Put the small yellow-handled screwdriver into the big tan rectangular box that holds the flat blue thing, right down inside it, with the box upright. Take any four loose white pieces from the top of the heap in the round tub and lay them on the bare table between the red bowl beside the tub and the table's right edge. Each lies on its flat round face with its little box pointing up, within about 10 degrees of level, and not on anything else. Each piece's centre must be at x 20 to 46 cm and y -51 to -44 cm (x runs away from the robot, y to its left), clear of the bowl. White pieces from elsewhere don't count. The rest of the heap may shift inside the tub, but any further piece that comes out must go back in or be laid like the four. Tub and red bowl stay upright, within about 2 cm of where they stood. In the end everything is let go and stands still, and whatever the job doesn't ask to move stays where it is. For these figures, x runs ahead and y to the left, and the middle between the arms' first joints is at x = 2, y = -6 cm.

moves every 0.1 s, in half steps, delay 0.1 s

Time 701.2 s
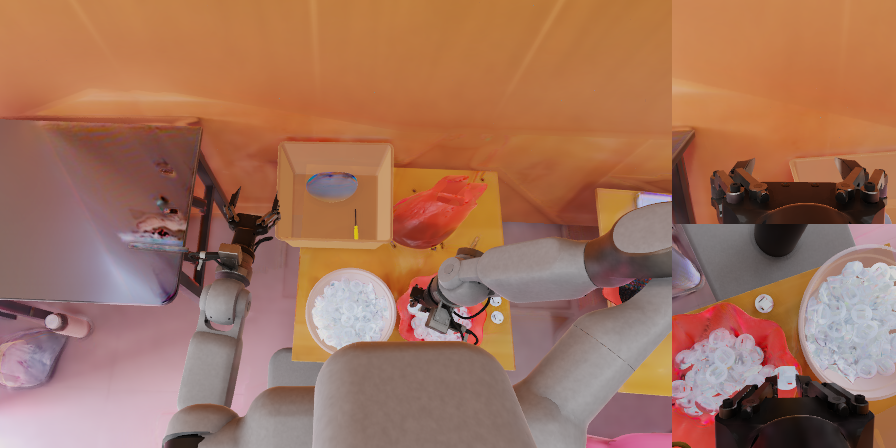C570 R554794301485599499408486537019e615645293 L455761370513525596599500487088e431754209

R557510496490494503500
R558510499490494503500e533506469
R559510497488492503500e532510471
R560512499490492503500
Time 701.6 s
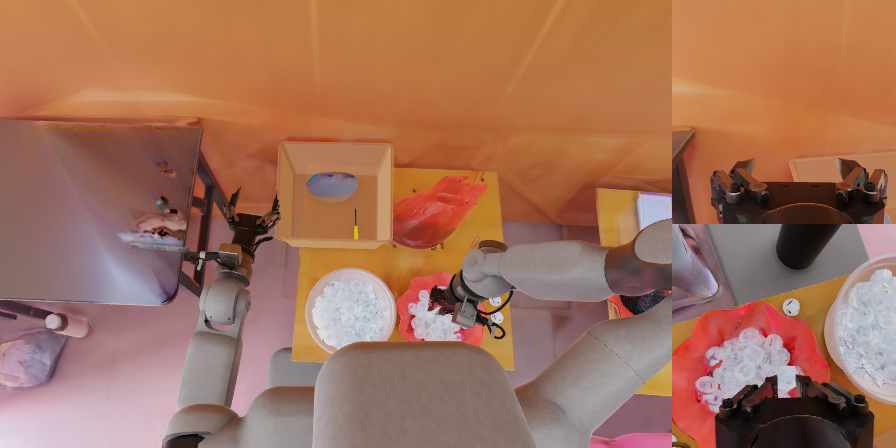C570 R565796299483598489406487532019e621645288 L455761370513525596599500487088e431754209

R560512499490494503500
R559510497488494501500
R560510501488492501500
R560510501490492503500e517516487
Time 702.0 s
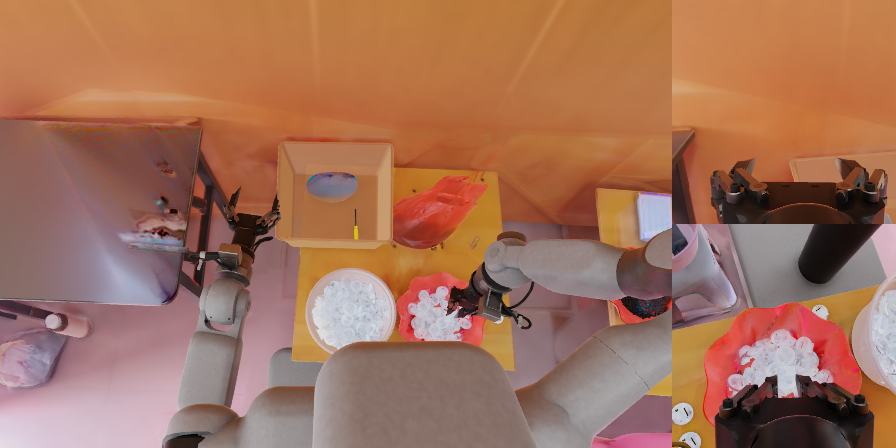C570 R577797298482596479404488526019e624646285 L455761370513525596599500487088e431754209

R561510497490492503500e517518487
R558510493488494503500
R559510495488492503500
R560510493488492503500
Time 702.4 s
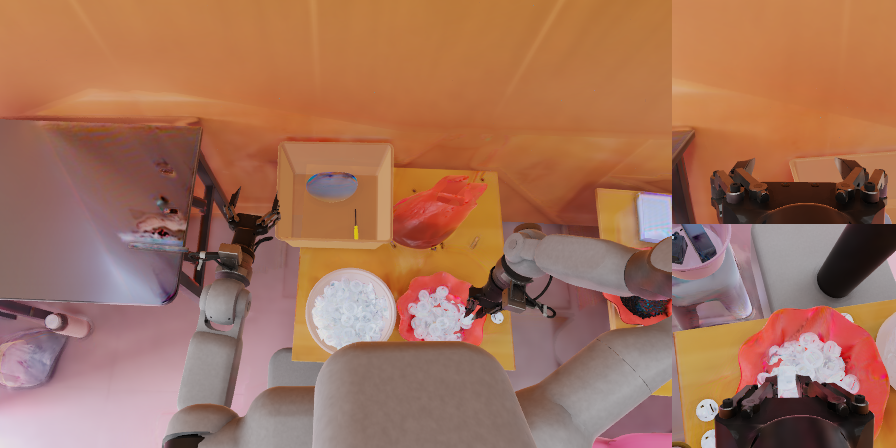C570 R590799295481593469403487520019e625649285 L455761370513525596599500487088e431754209

R560512493488494501500e490508517
R558514493490494501500e482508525
R560516493490492501500
R558518491490494501500
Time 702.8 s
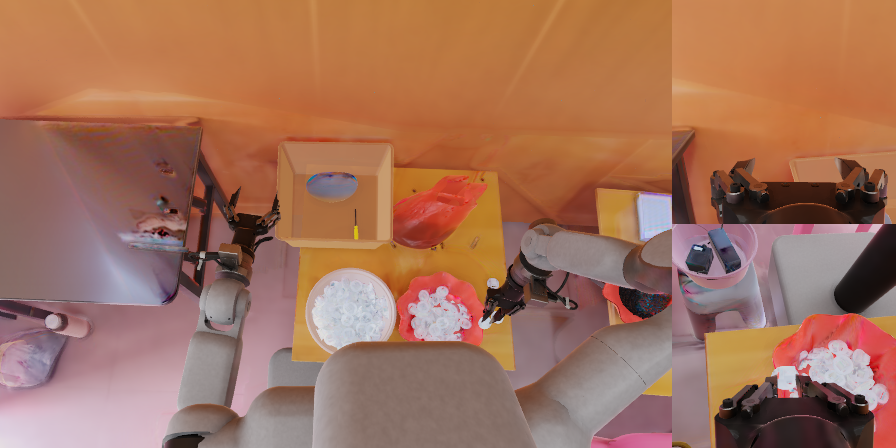C570 R599801293481590462402486516019e622651289 L455761370513525596599500487088e431754209

R560526491490492501500e446518562
R556532492490492501500e451532556
R550542493492494500500
R542548495492494500500
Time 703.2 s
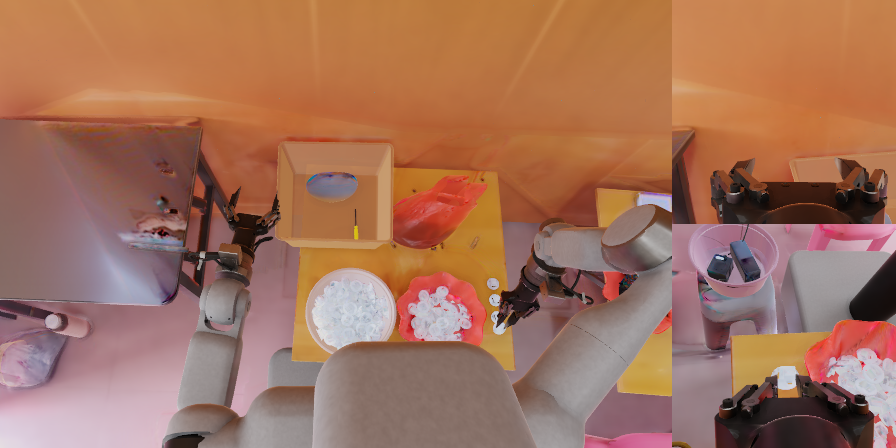C570 R611808291482587454402486512019e614659299 L455761370513525596599500487088e431754209

R528554495494496500500e473562532
R519554501496496499500
R511536501
R503530505
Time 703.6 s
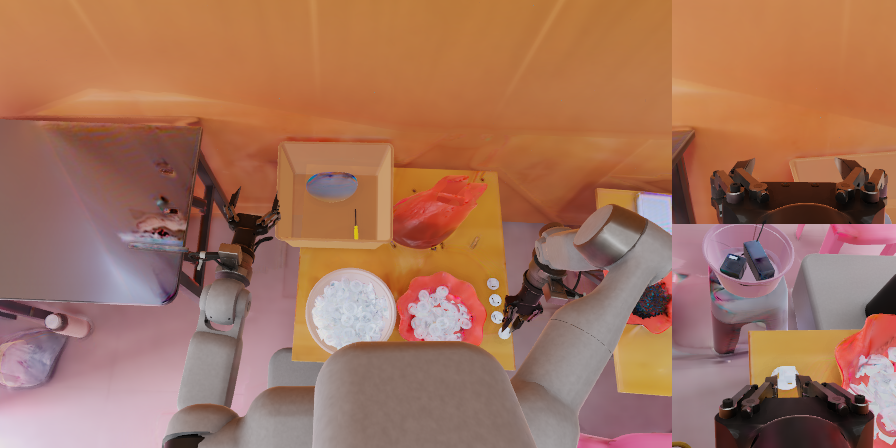C570 R615817289483585450401487511019e610668303 L455761370513525596599500487088e431754209

R498530507e479530516
R499532502e477532516
R502526501
R501522502
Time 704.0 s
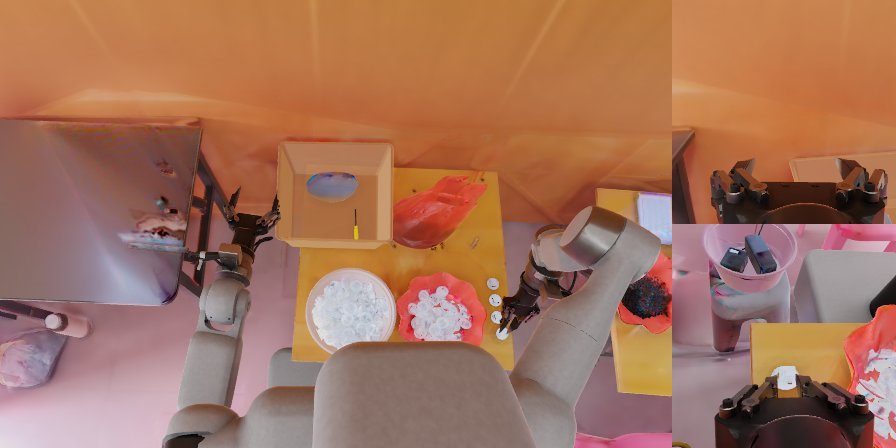C570 R615822289483585450401487510019e609673305 L455761370513525596599500487088e431754209

R497518503
R493518506
R493518506
R493518506
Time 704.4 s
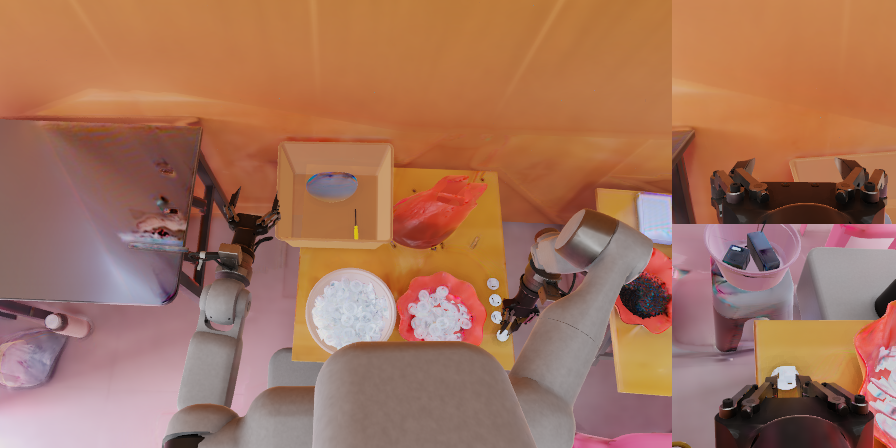C570 R615825289483585450401487510019e608676305 L455761370513525596599500487088e431754209

R493514506e486514508
R493508506e486508508
R497504505
R499502502
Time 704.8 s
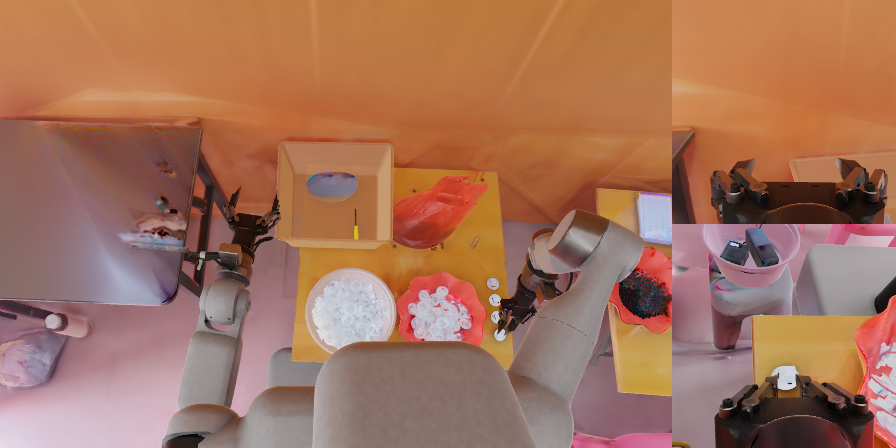C570 R615826290483585450401487510019e606678306 L455761370513525596599500487088e431754209

R497502503
R497502503
R495502503
R496502501
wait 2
R498500501500500500515
R498500501500500500515
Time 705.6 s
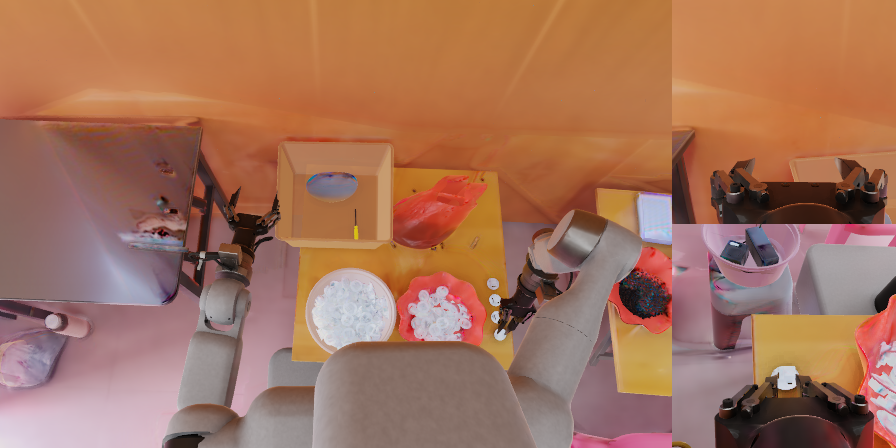C570 R614827290483585451402486510022e606676306 L455761370513525596599500487088e431754209

R505452511500498500511
R509406520
R509380527
R506380515
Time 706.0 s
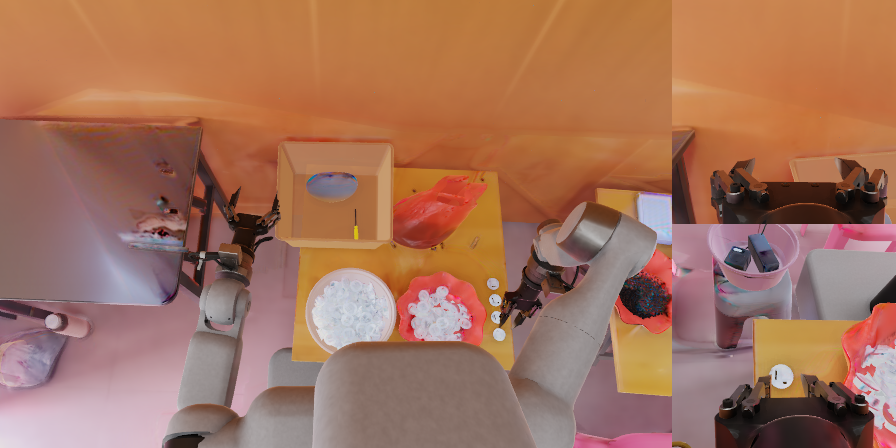C570 R616812294484586451401486509033e606667306 L455761370513525596599500487088e431754209

R501426504
R502470499
R500492492
R501494498
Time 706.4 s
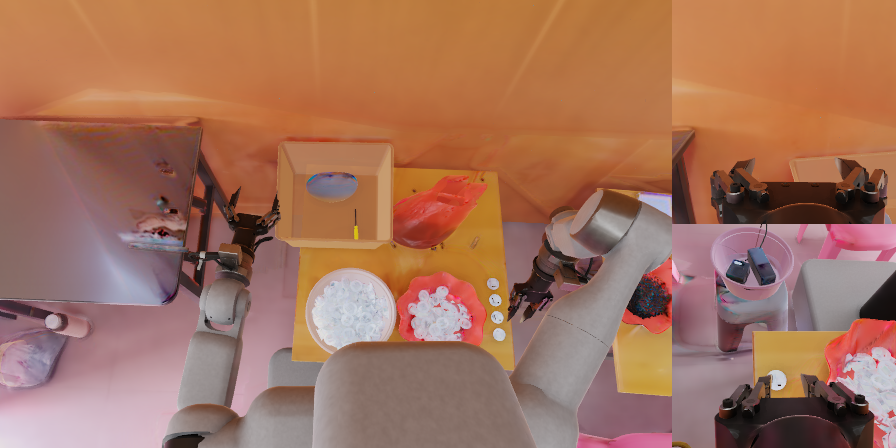C570 R616803295483585451401486510033e605656305 L455761370513525596599500487088e431754209

R502496499
hold
hold
hold
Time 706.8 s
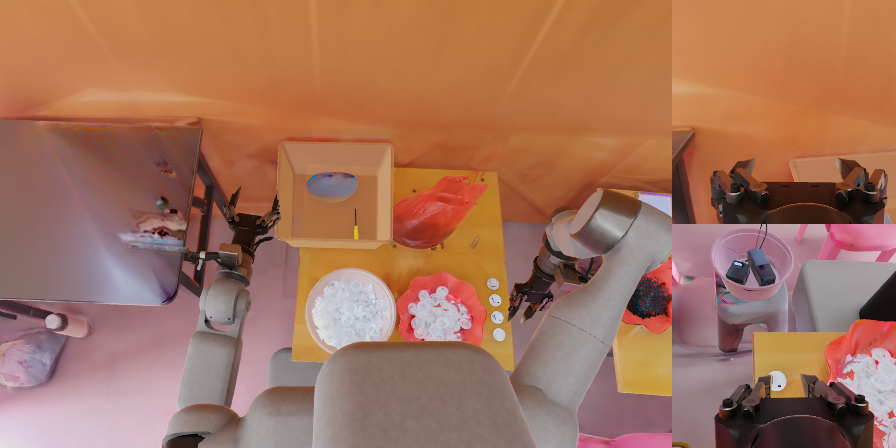C570 R616802295483585451401486510033e605656305 L455761370513525596599500487088e431754209

hold
hold
hold
hold
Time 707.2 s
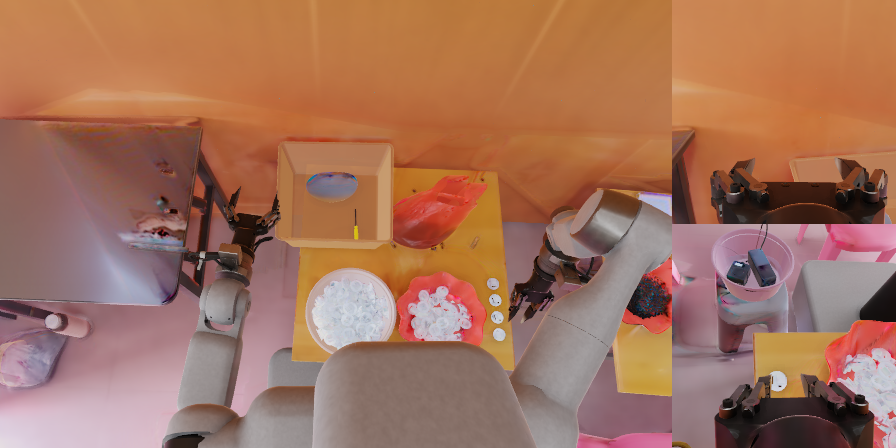C570 R616802295483585451401486510033e605656305 L455761370513525596599500487088e431754209

hold
hold
hold
hold
